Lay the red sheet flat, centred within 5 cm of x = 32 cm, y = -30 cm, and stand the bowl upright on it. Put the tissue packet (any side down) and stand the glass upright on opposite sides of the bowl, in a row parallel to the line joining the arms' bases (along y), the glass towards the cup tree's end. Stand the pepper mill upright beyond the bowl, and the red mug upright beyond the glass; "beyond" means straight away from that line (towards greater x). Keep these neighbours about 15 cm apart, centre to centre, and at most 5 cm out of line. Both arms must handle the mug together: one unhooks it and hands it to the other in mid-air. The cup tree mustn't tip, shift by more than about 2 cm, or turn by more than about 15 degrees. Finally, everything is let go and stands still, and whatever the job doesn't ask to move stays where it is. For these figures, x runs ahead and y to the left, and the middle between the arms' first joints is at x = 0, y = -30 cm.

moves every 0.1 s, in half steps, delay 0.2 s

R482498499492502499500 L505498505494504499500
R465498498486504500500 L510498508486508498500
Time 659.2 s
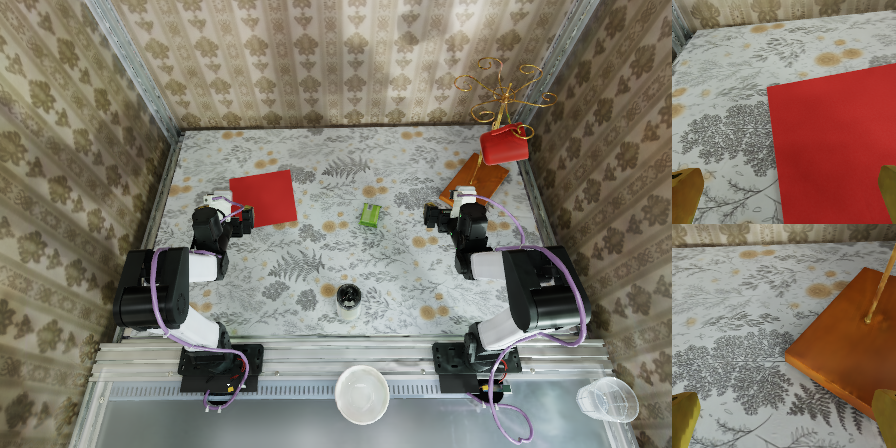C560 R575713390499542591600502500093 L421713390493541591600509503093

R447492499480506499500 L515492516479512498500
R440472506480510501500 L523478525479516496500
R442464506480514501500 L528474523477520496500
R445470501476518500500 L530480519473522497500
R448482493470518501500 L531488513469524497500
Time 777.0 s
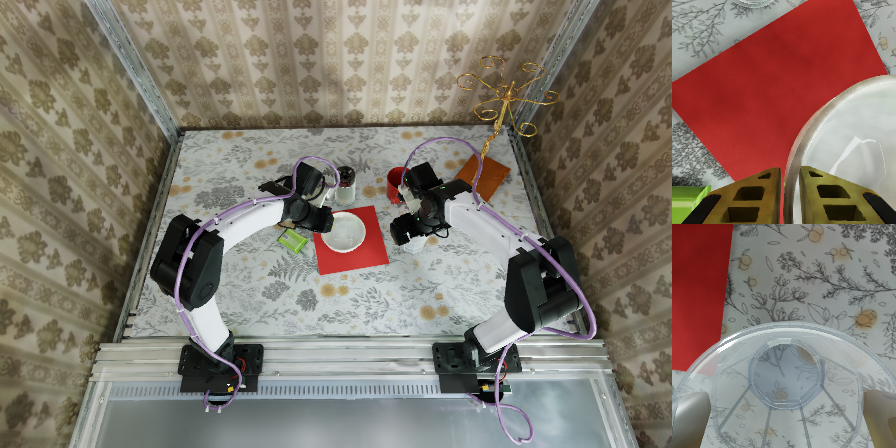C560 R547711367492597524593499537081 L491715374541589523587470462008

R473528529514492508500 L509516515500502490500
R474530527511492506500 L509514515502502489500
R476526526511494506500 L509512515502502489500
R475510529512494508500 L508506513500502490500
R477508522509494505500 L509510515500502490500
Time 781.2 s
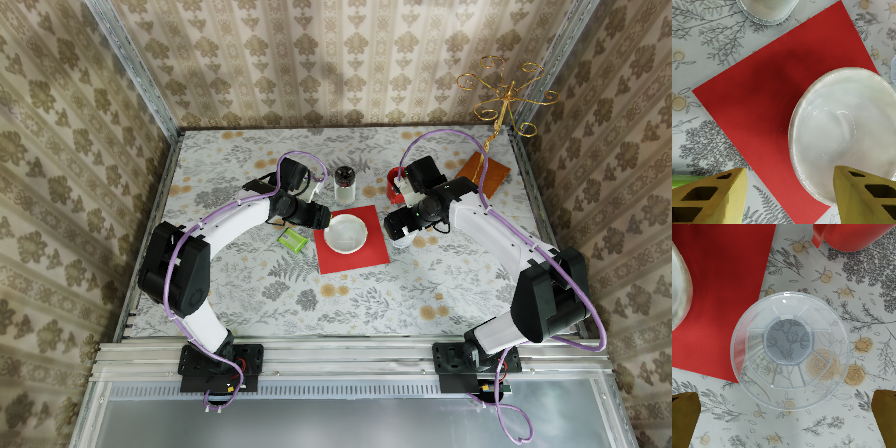C560 R544700368485593532590500543092 L485707375545586526586467462045

R508492490493502497500 L493482473494504499500
R504494501 L497484480
R499492508 L500482486
R498490511 L500480490
R496492511 L501478494
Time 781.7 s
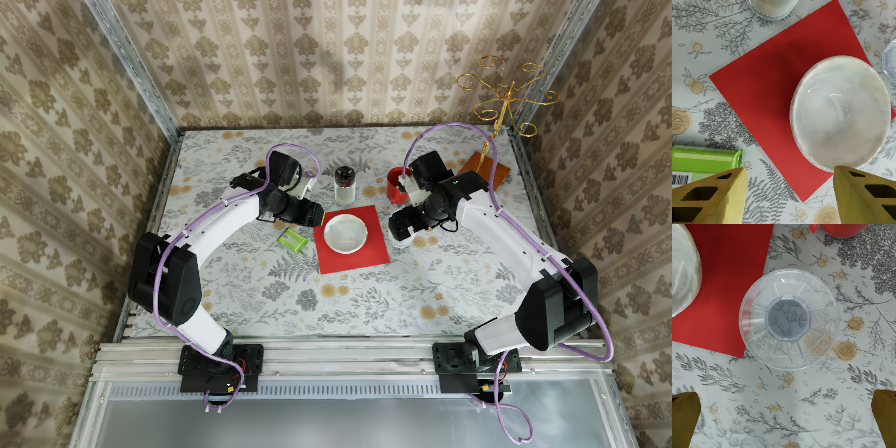C560 R546695364486595529590500543092 L482702372544587524586467462045

R497496509 L502480498
R499502504 L502484500
R498506502 L500492500
R498508502
R500506502
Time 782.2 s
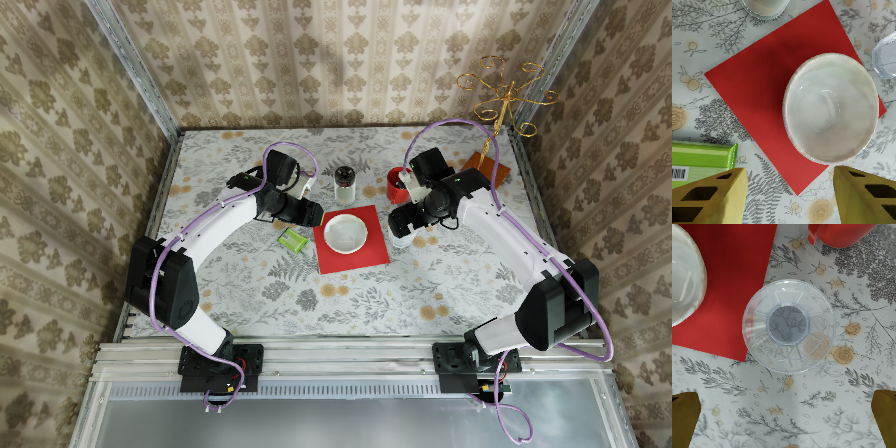C560 R545693365486594531590500543092 L482700371545586524585466461045

hold
hold
hold
hold
hold
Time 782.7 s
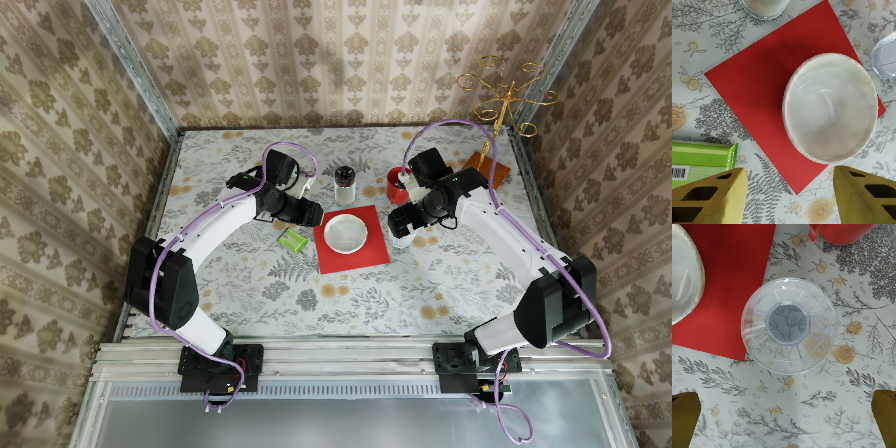C560 R545694366486595529590500543092 L482700371545586524585466461045

hold
hold
hold
hold
hold
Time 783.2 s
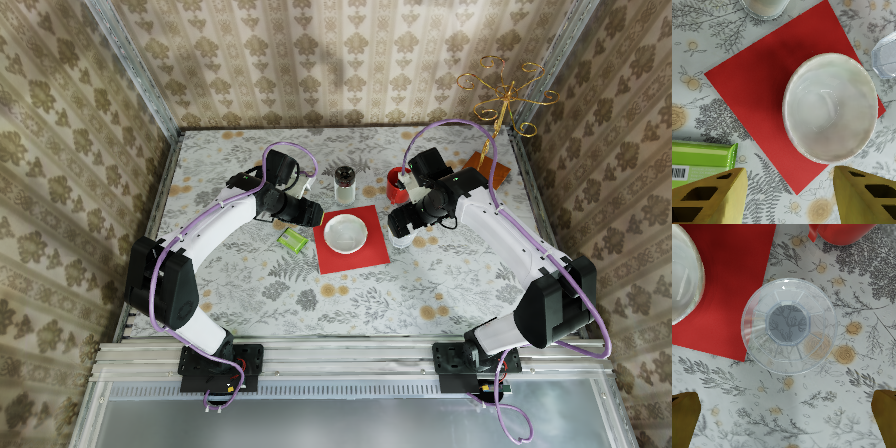C560 R545694366486594530590500543092 L482700371545586524585466461045

hold
hold
hold
hold
hold
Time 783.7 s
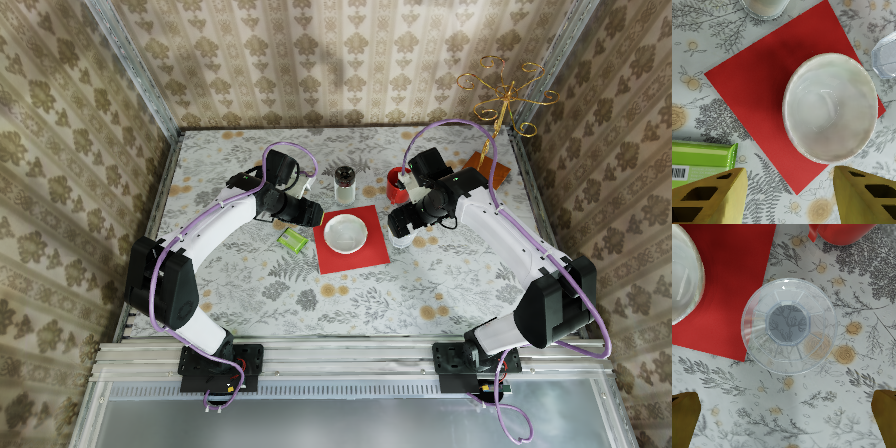C560 R545694366486594530590500543092 L482700371545586524585466461045

done
